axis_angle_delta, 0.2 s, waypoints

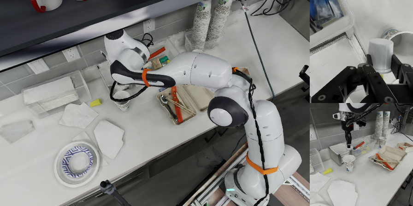R 734 146 188, 6 0 -100, -76 65 -5, 34. Camera 173 421 1119, 34 -30 -89, -65 -76 1

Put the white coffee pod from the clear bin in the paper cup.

position: -2.5 1.8 -0.2; rotation: -0.04 0.44 -0.90 4.6; gripper: 0.0
